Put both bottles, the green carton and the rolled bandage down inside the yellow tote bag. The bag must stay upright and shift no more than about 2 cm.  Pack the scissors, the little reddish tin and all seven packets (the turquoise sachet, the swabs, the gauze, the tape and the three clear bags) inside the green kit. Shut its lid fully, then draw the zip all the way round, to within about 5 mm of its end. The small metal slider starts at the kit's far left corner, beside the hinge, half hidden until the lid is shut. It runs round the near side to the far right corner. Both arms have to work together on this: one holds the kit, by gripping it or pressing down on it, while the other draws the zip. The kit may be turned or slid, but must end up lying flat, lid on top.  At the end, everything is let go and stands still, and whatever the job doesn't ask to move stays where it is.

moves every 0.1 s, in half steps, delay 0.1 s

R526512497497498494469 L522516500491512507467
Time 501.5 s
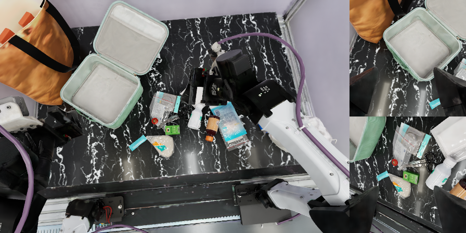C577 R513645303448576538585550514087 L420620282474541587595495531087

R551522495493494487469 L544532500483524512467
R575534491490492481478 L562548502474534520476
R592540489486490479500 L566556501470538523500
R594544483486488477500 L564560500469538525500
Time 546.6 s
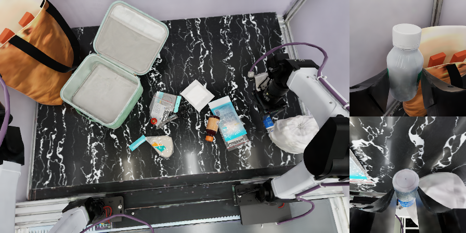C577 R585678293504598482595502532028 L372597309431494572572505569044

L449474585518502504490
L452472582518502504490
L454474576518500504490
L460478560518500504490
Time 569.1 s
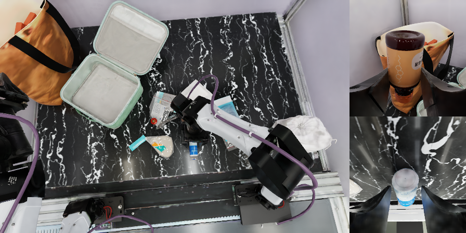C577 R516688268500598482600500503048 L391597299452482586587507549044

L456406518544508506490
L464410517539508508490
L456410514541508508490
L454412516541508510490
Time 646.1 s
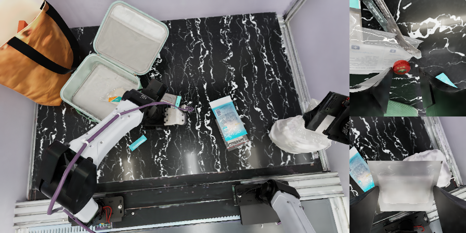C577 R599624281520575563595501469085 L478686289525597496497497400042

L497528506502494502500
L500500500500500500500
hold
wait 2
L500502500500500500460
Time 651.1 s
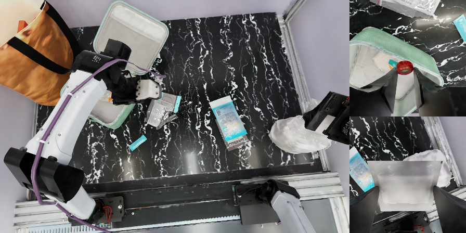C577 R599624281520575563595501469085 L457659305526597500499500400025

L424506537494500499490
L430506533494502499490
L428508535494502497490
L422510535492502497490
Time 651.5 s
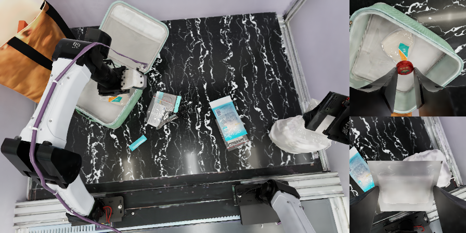C577 R599624281520575563595501469085 L446659313525597501500501400025

L431508529492502497490
L437518524492502499490
L444526517490502499490
L457540510492502497490
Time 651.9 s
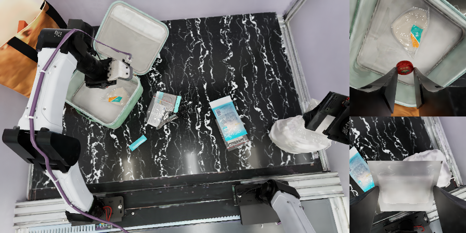C577 R599624281520575563595501469085 L435660320525597501501501400025

L463554508492500497490
L474572499494500497490
L486582503
L494572503
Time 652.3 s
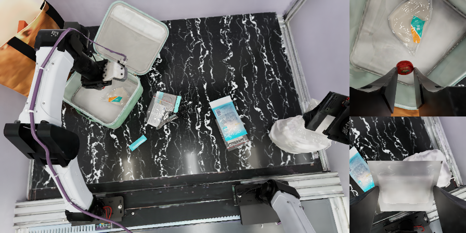C577 R599624281520575563595501469085 L431666320525597496500496400025

L495554514
L494542518508498497490
L495542514506498499490
L495536512
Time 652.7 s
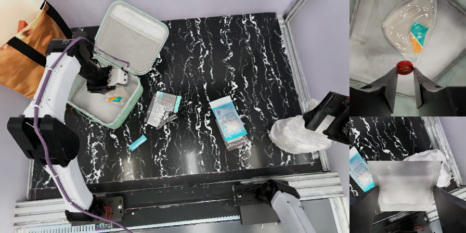C577 R599624281520575563595501469085 L431675320525597495499495400025

L493528509
L493526507
L494526503
L494526503
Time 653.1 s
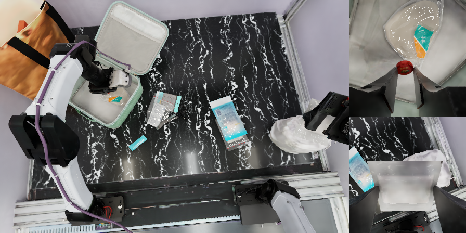C577 R599624281520575563595501469085 L431679321525597497499497400025

L494528501
L494528501
L494522501
L494518499
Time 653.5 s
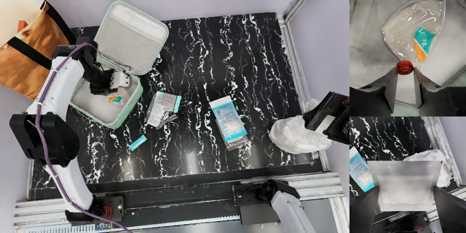C577 R599624281520575563595501469085 L431681321525597497499497400025

L494514499498498498514
L494514497498498498514
L494514497498498498513
L494514499
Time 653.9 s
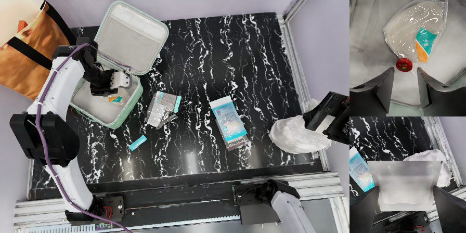C577 R599624281520575563595501469085 L431681321525597497499497400037

L494514497
L494512497
L496510498
L498506498
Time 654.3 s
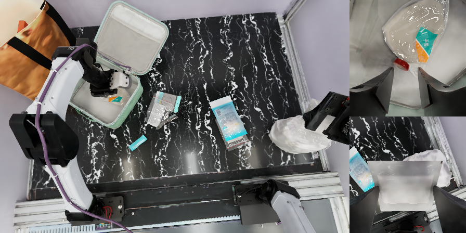C577 R599624281520575563595501469085 L430682321526596497500497400038

hold
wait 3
L500466500
L500434500
L500402502
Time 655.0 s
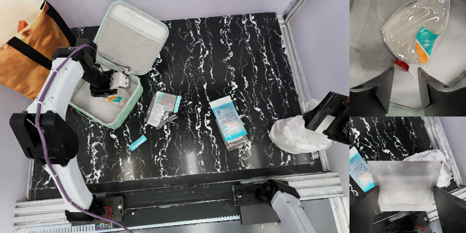C577 R599624281520575563595501469085 L430682321527596497500497400038

L500382498
L510392483
L519408468490498499500
L543444454486494497500
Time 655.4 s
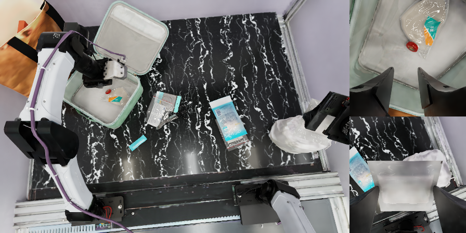C577 R599624281520575563595501469085 L430666325527596503500504400038

L565468448486490497500
L588482446490486495500
L601474450496484496500
L581456472509484495500
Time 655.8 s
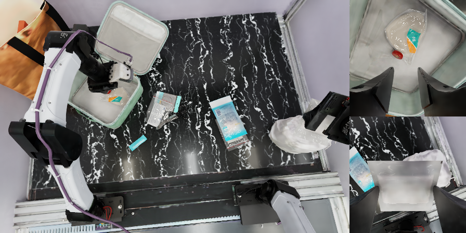C577 R599624281520575563595501469085 L438667317527596493502492400038

L576446487517480494500
L576454487517478494500
L578462482513476493500
L586464482513478493500
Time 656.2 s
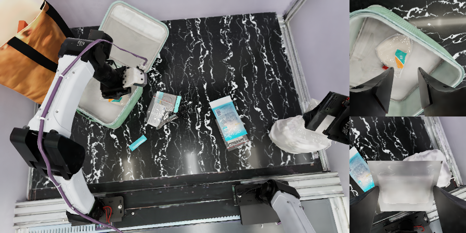C577 R599624281520575563595501469085 L449665312529596495508493401038

L594462483515478491500
L594462481515476491500
L592462481515476491500
L592464483515476491500
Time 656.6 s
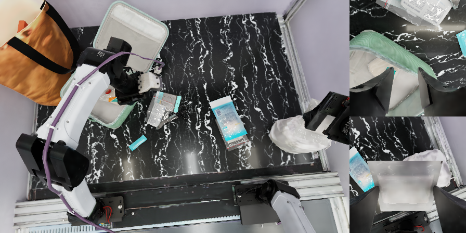C577 R599624281520575563595501469085 L461665307530595498514493401038

L590470487515476489500
L584476486513474491500
L582482488513474491500
L583488490515474491500
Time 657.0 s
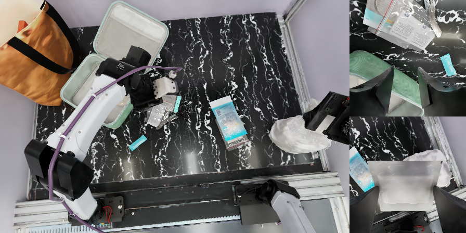C577 R599624281520575563595501469085 L474667302532595500521493403038

L581498490517474492500
L581506494519474492500
L558492506519478492500
L551492515521478492500
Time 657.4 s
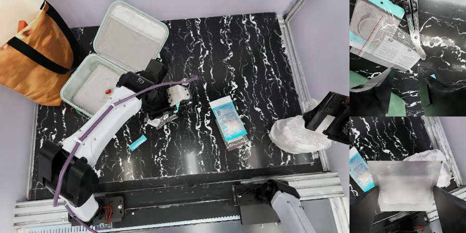C577 R599624281520575563595501469085 L485673296533594502528492404038

L546492519521480490500
L543498514519480492500
L537488516519486494500
L538482518519488494500
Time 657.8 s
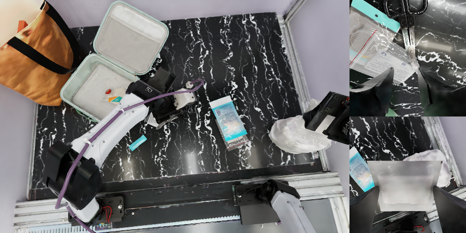C577 R599624281520575563595501469085 L490678295534594505534493406038

L534482519517488494500
L529488515515488493500
L527492511515488495500
L527492511515490495500
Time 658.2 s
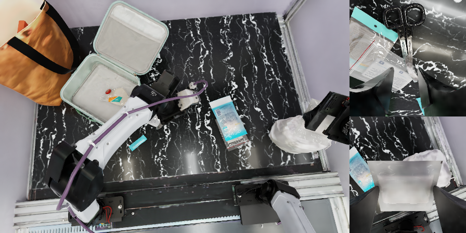C577 R599624281520575563595501469085 L494679295536593508537494407038

L527490513514490497500
L527488515515490495500
L525490514512490497500
L519490514512492497500
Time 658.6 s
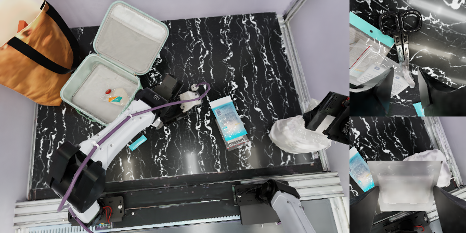C577 R599624281520575563595501469085 L496681294536593510539495408038

L517486516512492497500
L513486515510494499500
L513486515510494499500
L511484515510494499500
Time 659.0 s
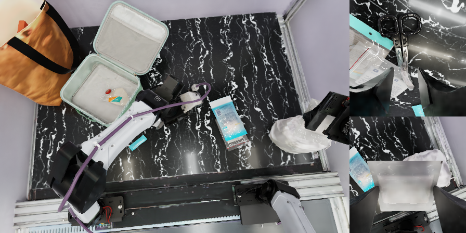C577 R599624281520575563595501469085 L497681294537592511539495408038

L511484515510494499500
L511484513510494499500
L509486513508496499500
L507486511506498499500
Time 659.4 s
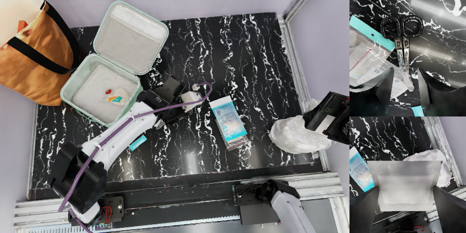C577 R599624281520575563595501469085 L497681295536592514541497409038

L503486508
L503488506
L504488504
L504488504
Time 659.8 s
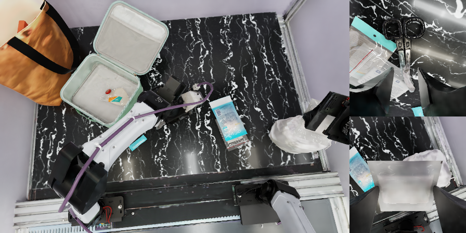C577 R599624281520575563595501469085 L498681296535592515542499409038

L504488504
L504490502
L502492500
L498496498
hold
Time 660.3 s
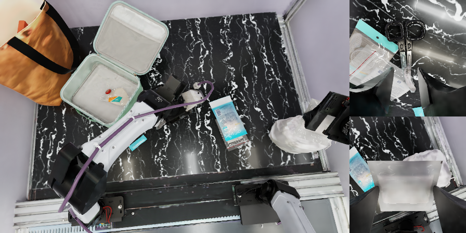C577 R599624281520575563595501469085 L498680296536592516542499409038

hold
hold
L498504496
L498504496
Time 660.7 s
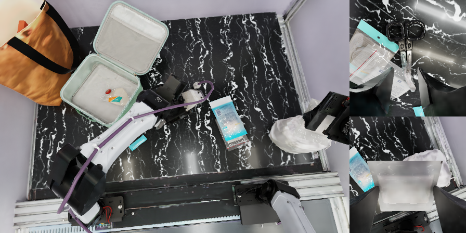C577 R599624281520575563595501469085 L498679297537592517542500409038

L498504496
L498504498
L498504496
L498510496
L498516496
L498520496
L498526496
L500528496
L502528498
L502532498
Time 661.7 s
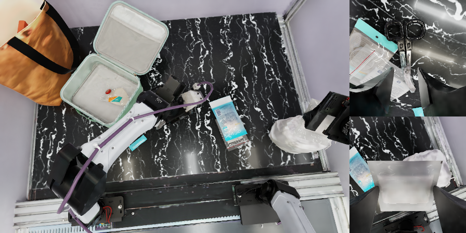C577 R599624281520575563595501469085 L498680296536592517542500409038

L502534498
L500536496
L500538496
L500540498
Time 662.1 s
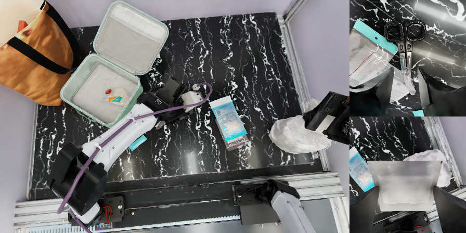C577 R599624281520575563595501469085 L498682296537591517542500409038

L502542498
L500544496
L500550496
L499552494
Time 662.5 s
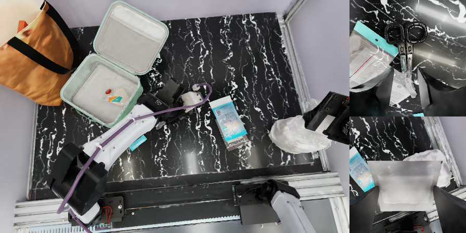C577 R599624281520575563595501469085 L498683297538591518542501409038

L499554494
L499558494494500503500
L499558494494500503500
L499558494494500503500
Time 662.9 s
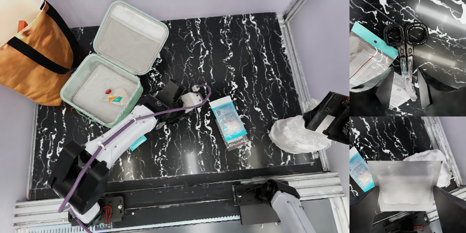C577 R599624281520575563595501469085 L498685297538591519542501409038

L497558492494500503500
L497556492494500503500
L497556492494500503500
L497558492494500503500
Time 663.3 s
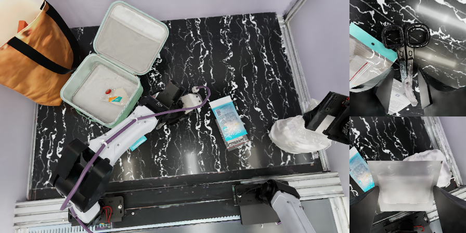C577 R599624281520575563595501469085 L498687297538591519542501409038

L497556492494500503500
L500500500500500500500
L500500500
hold
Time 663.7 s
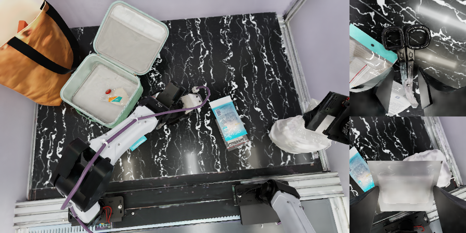C577 R599624281520575563595501469085 L499688297538590519542501409038

hold
L500502500500500500462
L500502500500500500462
L500502500500500500476
L498502498500500500480
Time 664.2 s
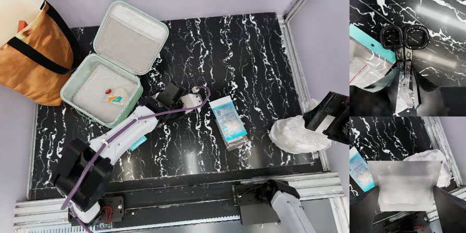C577 R599624281520575563595501469085 L499688297538590519542501409021

L500502498500500500480
L500502500500500500480
L498486500
L500470500
L500444500
L500420500
L504426504
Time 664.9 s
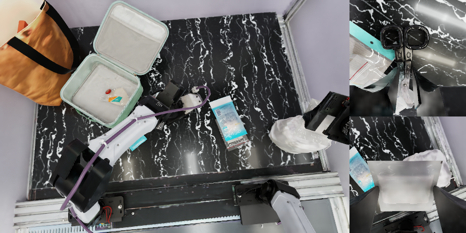C577 R599624281520575563595501469085 L498686296538591518542501409021

L502448502
L498478498
L495496493
L496498496
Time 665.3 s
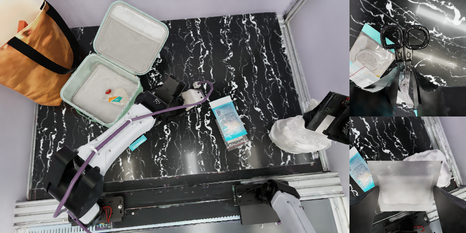C577 R599624281520575563595501469085 L499678297539590520542502409021

L498496498
L500496500
L502496502
L504494504
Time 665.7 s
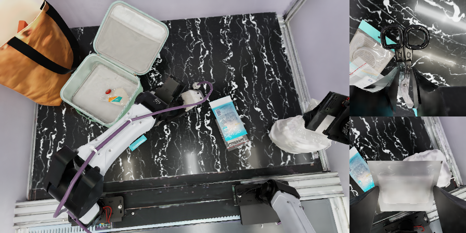C577 R599624281520575563595501469085 L498678297538591519542501409021

L504496504
hold
hold
hold
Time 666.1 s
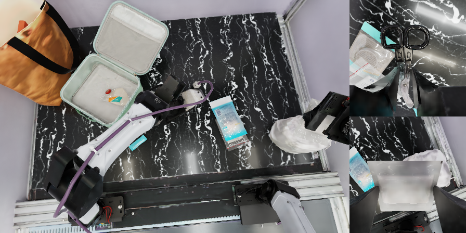C577 R599624281520575563595501469085 L499678297539590519542501409021

hold
L473478509500492502490
L444454521502484502490
L421432528502478504490
L402414539506472505490
L402418541506470505490
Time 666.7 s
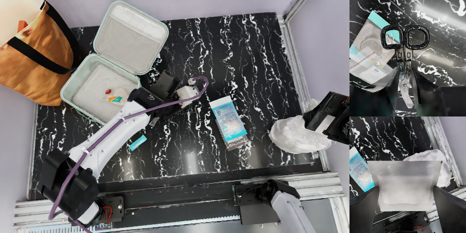C577 R599624281520575563595501469085 L493673299537591521547501412021

L405434531503472506490
L420460518499478506490
L418476516499476508490
L418478520499474508490
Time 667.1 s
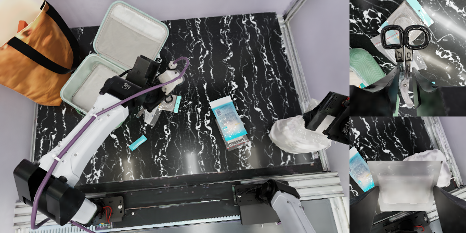C577 R599624281520575563595501469085 L481663305533590528557504418021

L411478525503472506490
L409478529503470506490
L405482531505468507490
L405488531505468507490
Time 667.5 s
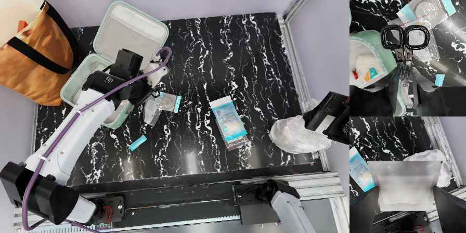C577 R599624281520575563595501469085 L470661308528591531565505424021

L403492531505468507490
L402494533505468507490
L402494533505468507490
L404496533505470507490
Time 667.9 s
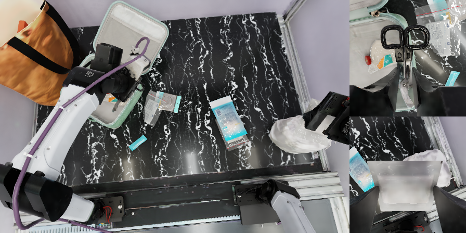C577 R599624281520575563595501469085 L455660313521591536576508436021

L410494533505470507490
L412496536505470507490
L410498539505468507490
L404508539503468506490
